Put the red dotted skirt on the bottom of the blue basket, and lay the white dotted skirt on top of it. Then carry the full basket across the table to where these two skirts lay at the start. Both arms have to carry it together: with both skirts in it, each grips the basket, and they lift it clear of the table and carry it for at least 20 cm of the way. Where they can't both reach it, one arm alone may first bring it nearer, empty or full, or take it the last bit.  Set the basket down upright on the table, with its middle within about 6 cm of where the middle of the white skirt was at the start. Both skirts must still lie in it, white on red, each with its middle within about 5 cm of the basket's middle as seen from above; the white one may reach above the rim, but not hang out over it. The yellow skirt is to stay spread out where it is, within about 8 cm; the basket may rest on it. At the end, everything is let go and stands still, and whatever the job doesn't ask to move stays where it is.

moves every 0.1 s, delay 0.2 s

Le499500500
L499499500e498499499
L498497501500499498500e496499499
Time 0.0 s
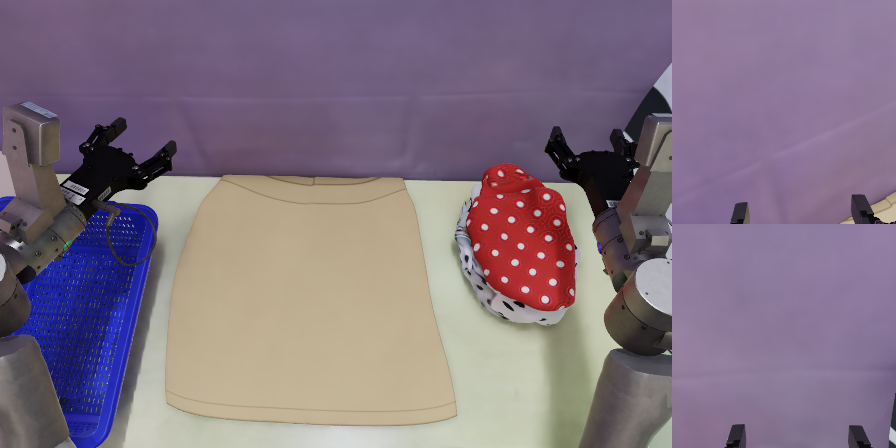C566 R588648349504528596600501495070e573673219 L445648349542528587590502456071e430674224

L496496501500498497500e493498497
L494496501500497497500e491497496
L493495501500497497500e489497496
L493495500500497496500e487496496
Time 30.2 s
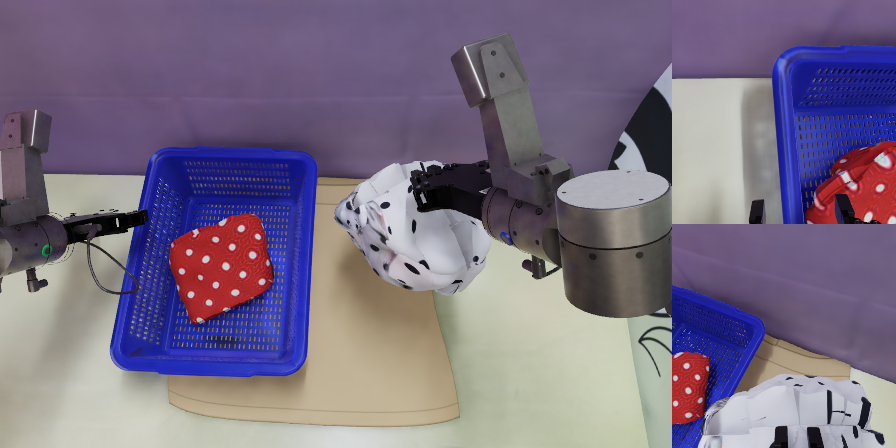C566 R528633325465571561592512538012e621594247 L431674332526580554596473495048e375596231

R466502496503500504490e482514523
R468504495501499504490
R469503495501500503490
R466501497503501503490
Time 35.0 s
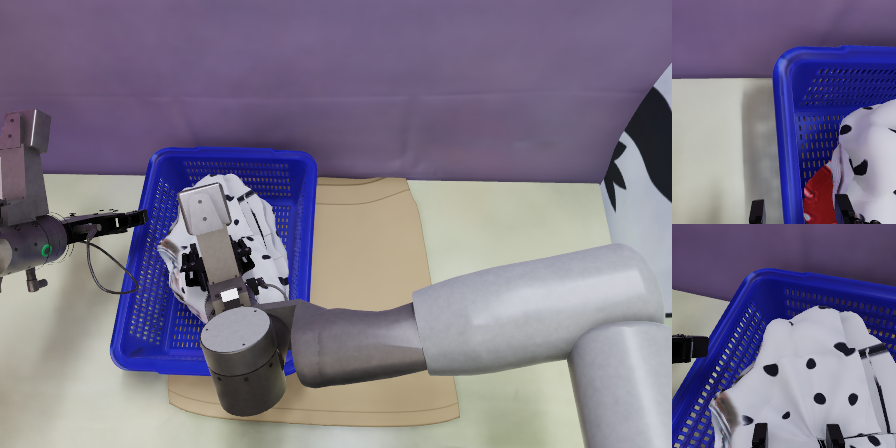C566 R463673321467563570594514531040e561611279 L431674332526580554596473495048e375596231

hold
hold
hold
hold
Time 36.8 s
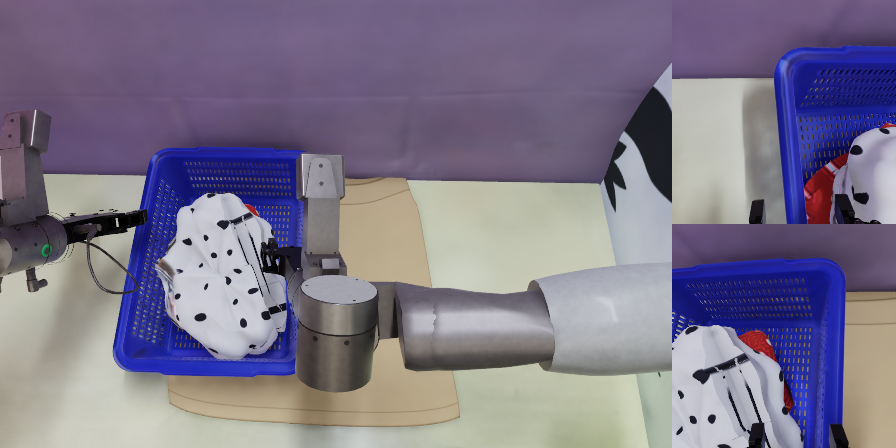C566 R492666317476576561596526505044e586607275 L431674332526580554596473495048e375596231

R502512496497502502500
R502511497497502501500
R501508498
R501506499498501501500
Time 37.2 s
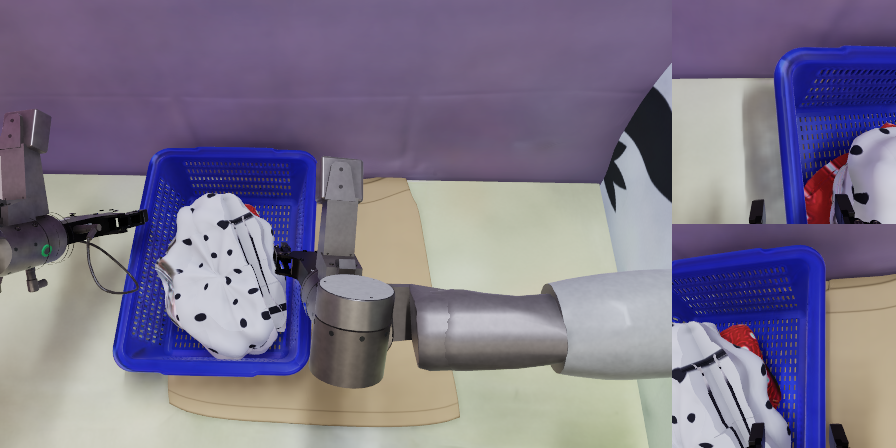C566 R495670316477578558596528500044e588609274 L431674332526580554596473495048e375596231

R501505500498502501500
R501505500
R501505500499501501500
R500504500
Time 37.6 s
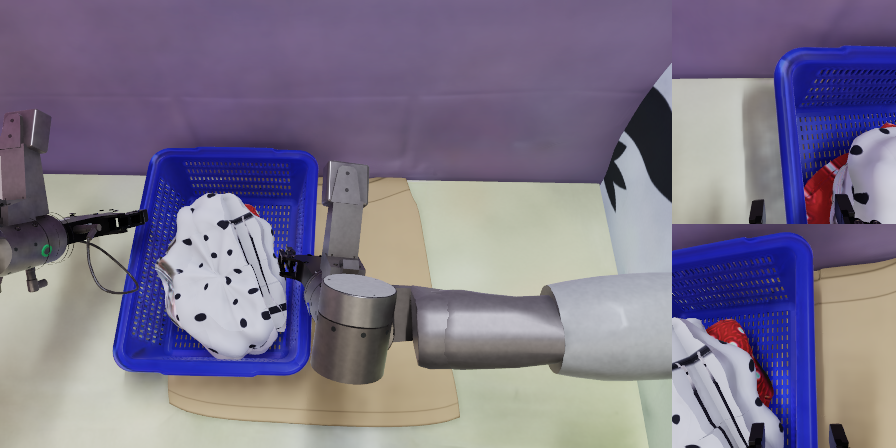C566 R496673316478580556596528497044e589610274 L431674332526580554596473495048e375596231

hold
R498499500
R498498500
R498498500
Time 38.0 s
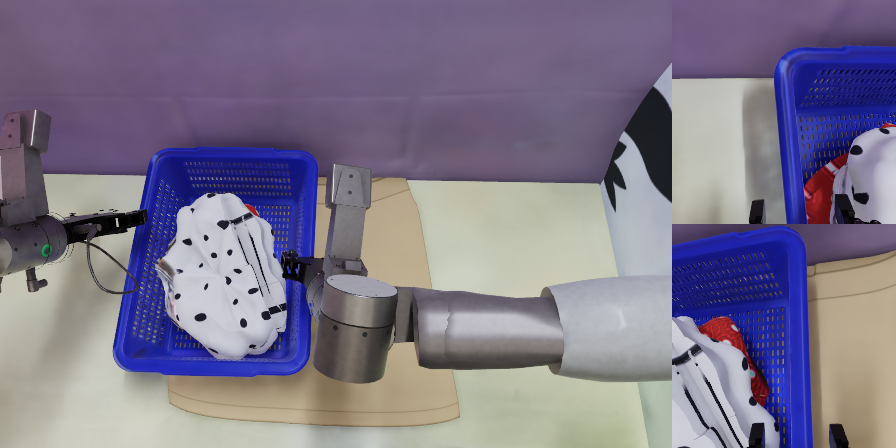C566 R496675316478580555596529495044e589611273 L431674332526580554596473495048e375596231

R498498500
R498498500
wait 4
R498508508 L504508498500499500500
R496516517500499500500 L508516496
R499524516 L509523494499499500500
R499525513 L507524494
R500524506e498517498 L504522496
R501521503e500517496 L502519497
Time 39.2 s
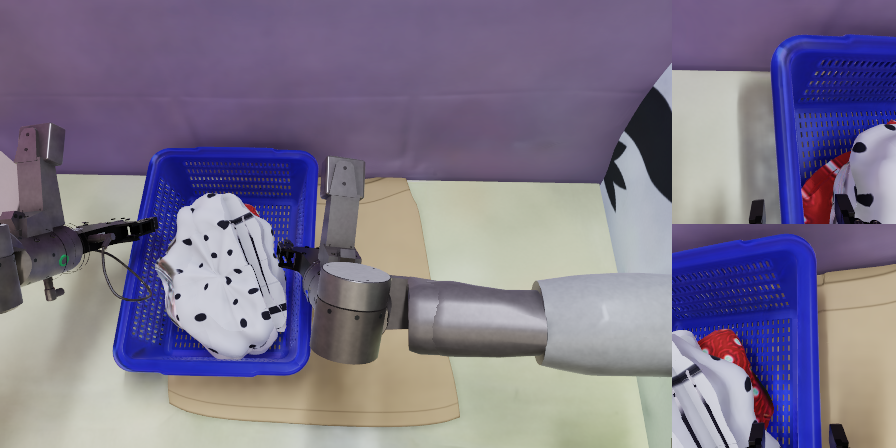C566 R494680322477580556595530497044e587614274 L434680331525580555596473496048e375597233

R501517499 L499515499
R501513500 L499512500
R502509499499499500460 L499507501500499500460
R502505500499500500460 L499503500500499500460
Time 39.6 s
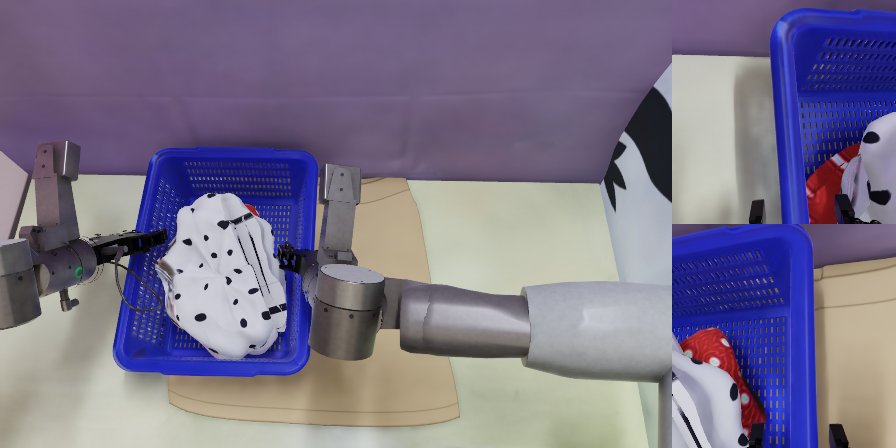C566 R494686323477580556595529497044e586619273 L435687330525580554596473496048e375599235

R503503500500500499470 L498501500500500500464
R500501499500500500483 L501500500500500500483
R500501500500500500483 L501500500500500500483
R500501500500500500483 L501500500500500500483
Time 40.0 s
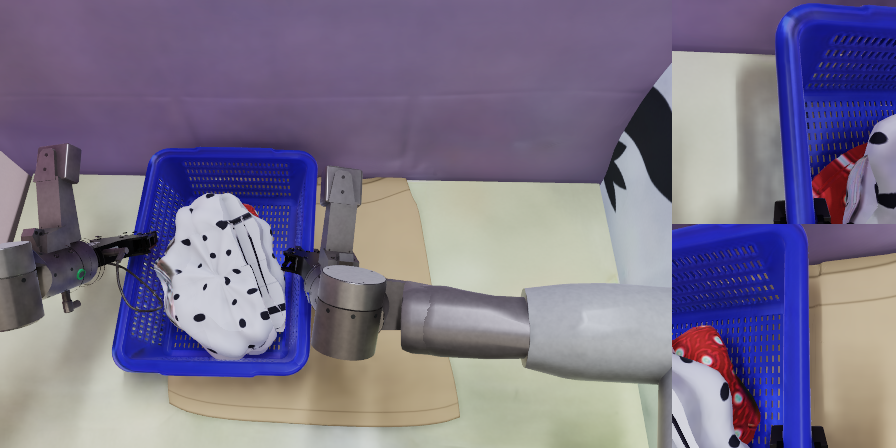C566 R495688323477580555596529497018e586619273 L434688330524580554596473497018e375599236

R500493500 L501491500
R500486500 L501483500
R500475500 L501472502
R500468501 L501467502
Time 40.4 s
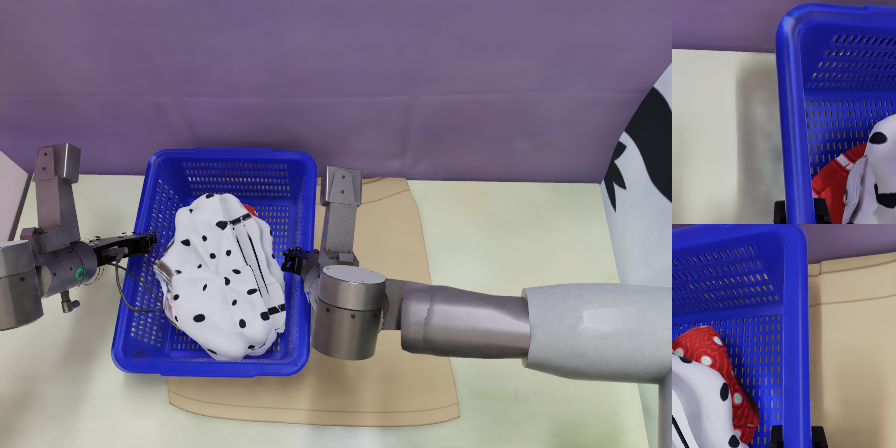C566 R494687323477580555596529497018e586619273 L434687329524581554596473498018e375599235

R500478502 L501478503
R500491501e502501499 L501491503
R500498499e501504499 L501498500
hold
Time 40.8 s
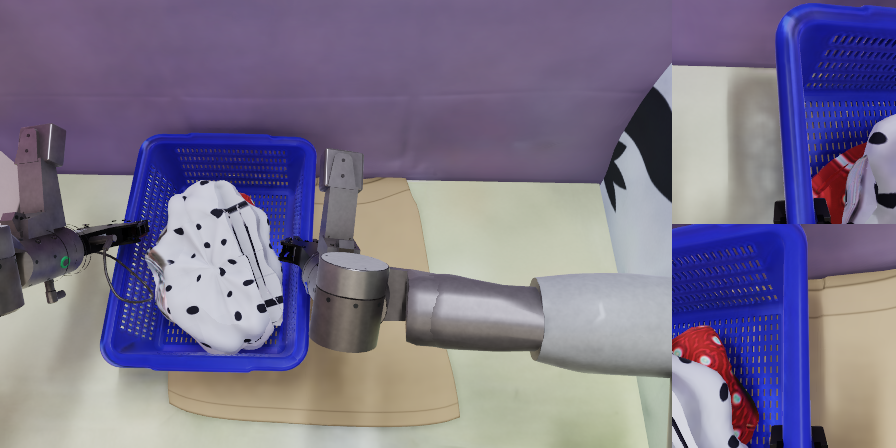C566 R495679323477580555596529497018e587615274 L434678330524580554596473497018e375597232

hold
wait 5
R509500500 L510500501
R519500500500500499490 L519500501500500499490
R529500501500500498490 L530500502
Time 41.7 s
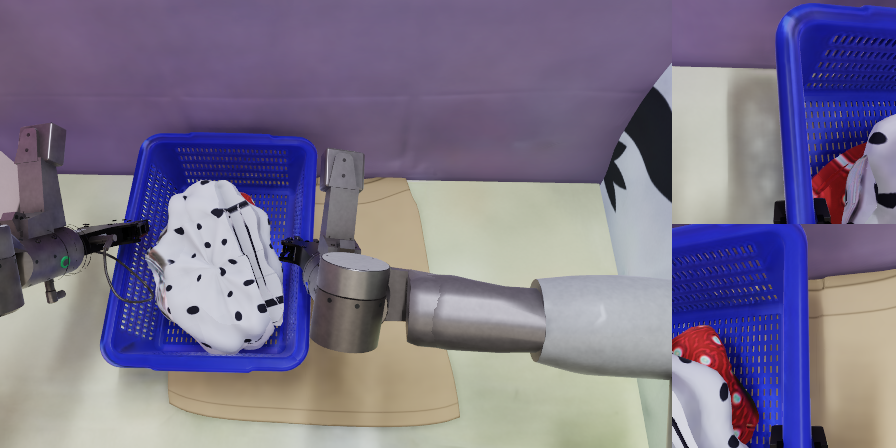C566 R495678323477580555596529497018e589616273 L435678330524581554596473497018e375597233

R535500502 L535500502501500498490
R526501501500500498490 L527500502
R526501501 L527500501
R533502501500500497490 L533500501500501499490
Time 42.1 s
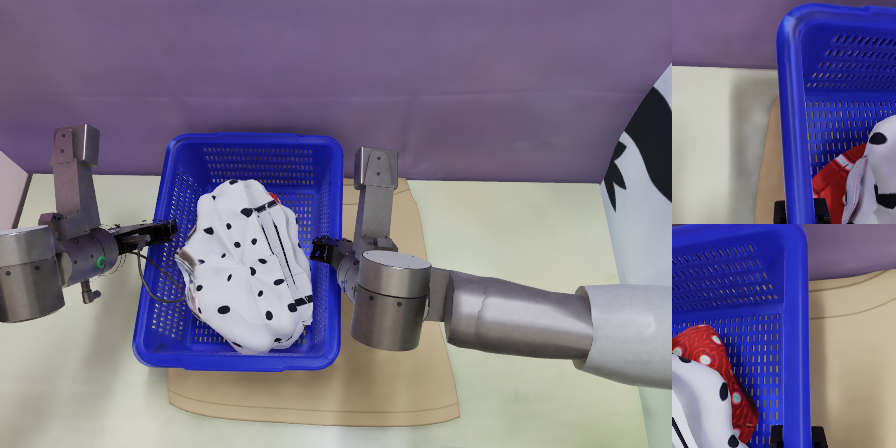C566 R506678323478580555596528497018e597614269 L446678330525580555596472498018e376602240

R536501501 L537499502500501498490
R537501501500500498490e526502480 L537499502
R538502501500500497490e526503478 L539499502500500498490
R536503500 L537499501500501498490
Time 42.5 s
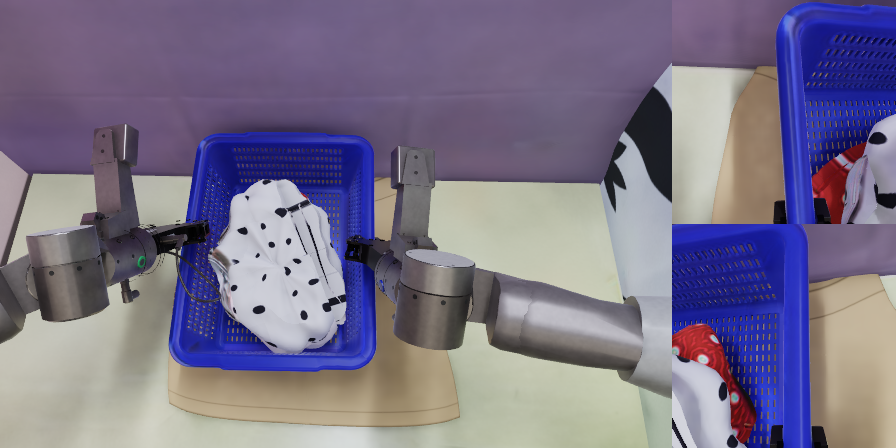C566 R518678323480581555597525498018e606613263 L458678330526580554596471498018e378609249

R536502500499501498490 L536499502501501497490
R537502501 L538500502e518528525
R536501501500501498490 L536500502e521529525
R537501501500501497490 L537501501499500498490
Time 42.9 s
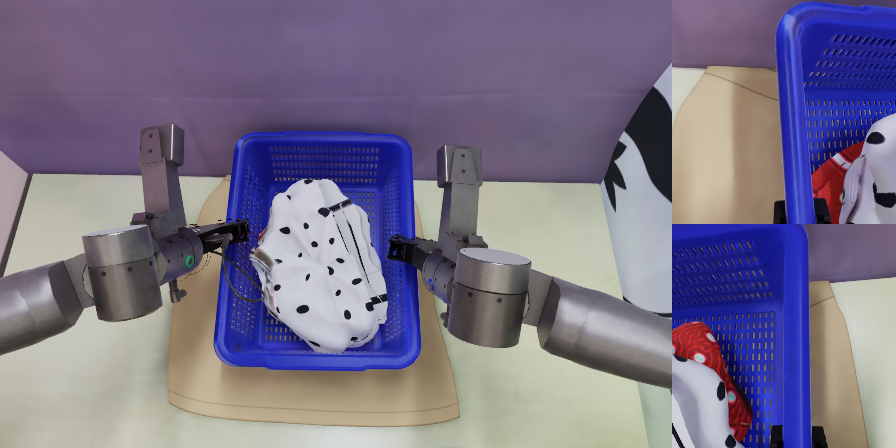C566 R533678324482582555597522498017e616612254 L472678330528579554595469497018e384617260

R538501502 L538501501500500497490
R537502501500501497490e516502475 L538500502
R537503500499501497490e514504475 L538500501
R538504500 L539499501500500498490
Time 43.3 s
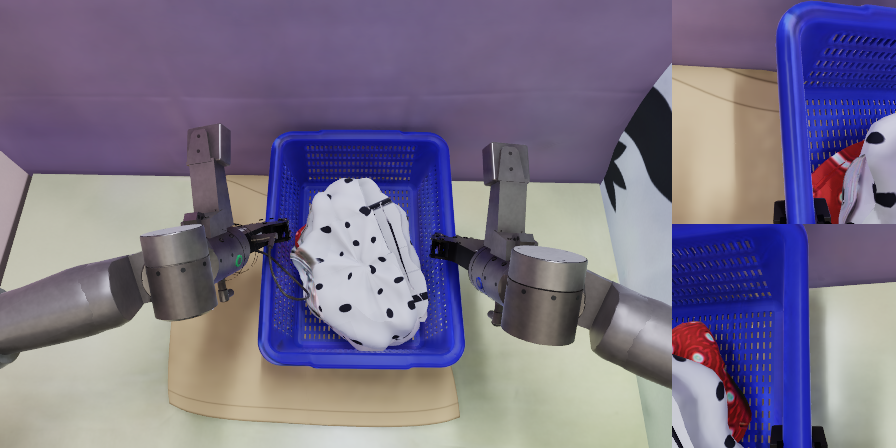C566 R547678324485582555598520498017e623610244 L486679330529579554594467498018e393627269

R537504501499501498490 L538499501
R537504501 L538498502
R539503501500501497490 L540498503501501498490e530502523
R538504501499501497490 L539498502501501497490e529497521
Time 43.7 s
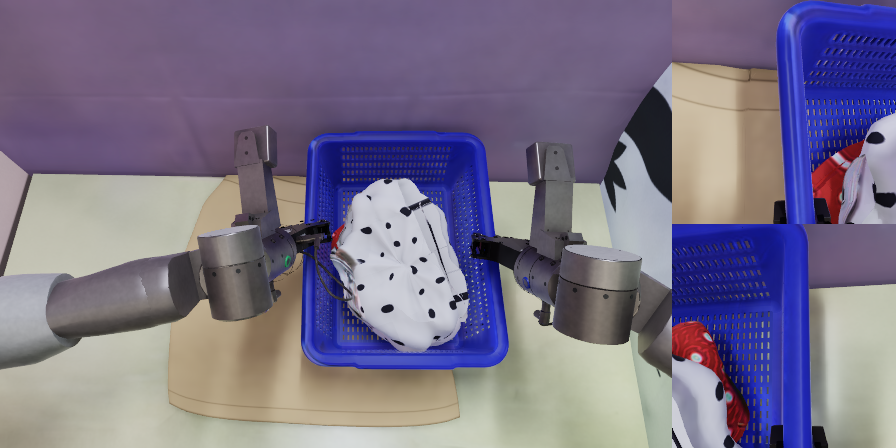C566 R561678324487582555599517498018e628610235 L500679330529579554594466499018e405633278

R538504500 L538497502
R540504500499501498490 L540497502501501498490
R539505500499501497490 L539497502
R538505500499501497490 L539497501501500497490e532494516
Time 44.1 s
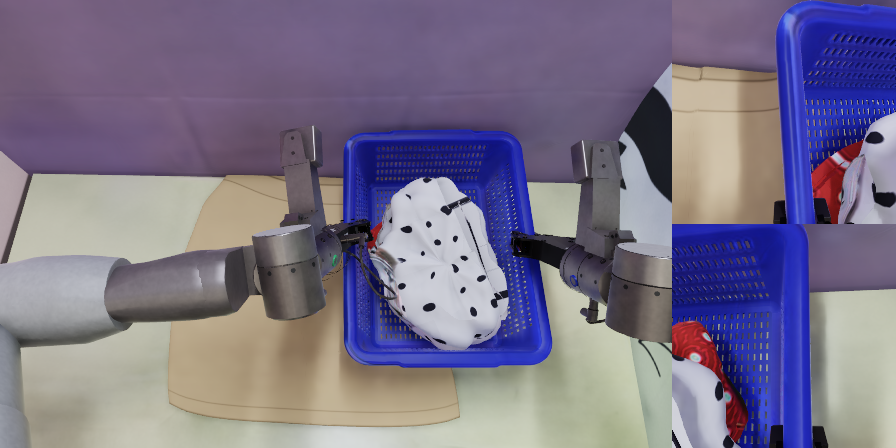C566 R575678325489582555599514499018e631608226 L514680330531578554593464498018e417634286

R540505500499501497490 L540497501501500497490e533490517
R539505500499502498490 L539496503
R539506499499502498490 L539497502
R538508499498501498490 L539499501501501498490
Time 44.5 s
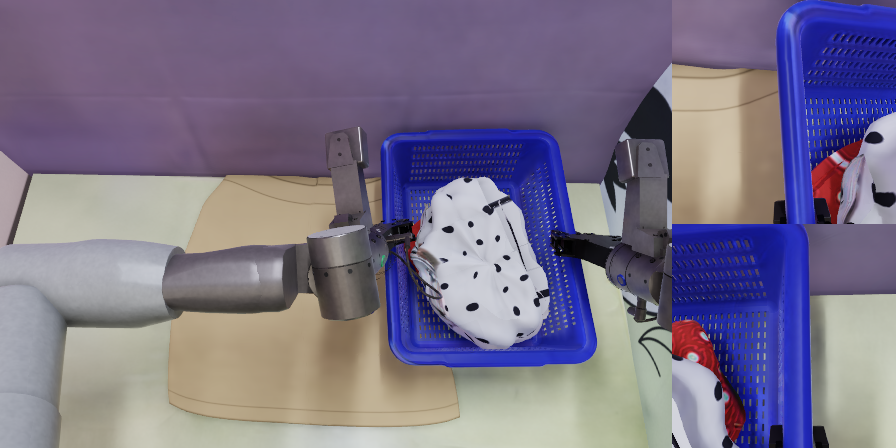C566 R589678325491583556599511499019e633607219 L529680330532578554593462499018e430633291

R535508499498501498490e501504491 L536499501501501497490e529490508
R524506499e500505494 L525498502e518486508
R514514499 L514504502
R509520499 L509511501
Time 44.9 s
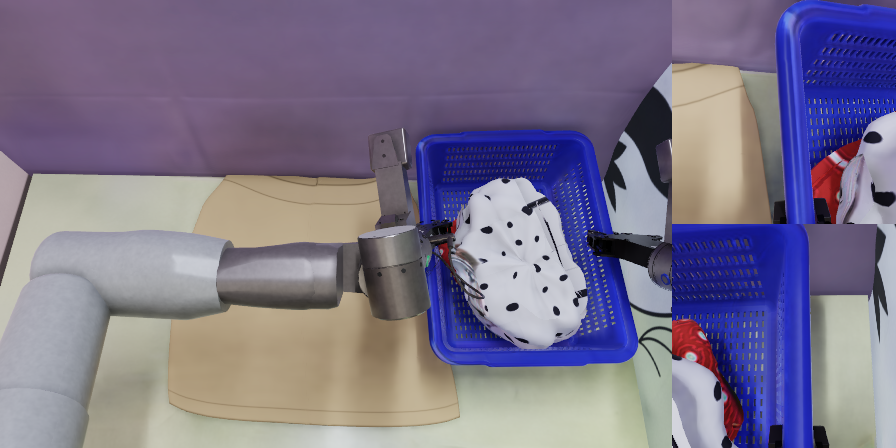C566 R602679325493583555600508499019e633607215 L541681330534578553592461499018e441632294

R507520498 L507512500
R506517498 L506510500e505494503
R506514498499501499490 L506508500e505492504
R505512499 L505504502
